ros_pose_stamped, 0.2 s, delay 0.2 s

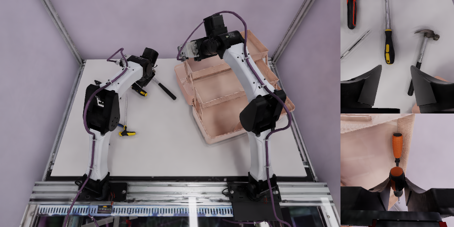R 557 -127 266, 66 27 -70, 66 24 71, 29. L 500 172 97, 48 37 -80, 78 -59 20, 64. Camera -126 11 858, 51 2 -86, 1 -100 -2
right_pose: {position: {x: 0.5569, y: -0.1265, z: 0.2664}, orientation: {x: 0.526, y: 0.758, z: 0.322, w: 0.211}}
right_gripper: {position: 0.0289}
left_pose: {position: {x: 0.5005, y: 0.1723, z: 0.0971}, orientation: {x: -0.835, y: -0.448, z: -0.316, w: 0.050}}
left_gripper: {position: 0.0644}

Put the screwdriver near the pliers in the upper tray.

right_pose: {position: {x: 0.5633, y: -0.1319, z: 0.2807}, orientation: {x: 0.527, y: 0.746, z: 0.335, w: 0.231}}
right_gripper: {position: 0.0000}
left_pose: {position: {x: 0.4962, y: 0.1769, z: 0.0929}, orientation: {x: -0.833, y: -0.455, z: -0.309, w: 0.066}}
left_gripper: {position: 0.0645}
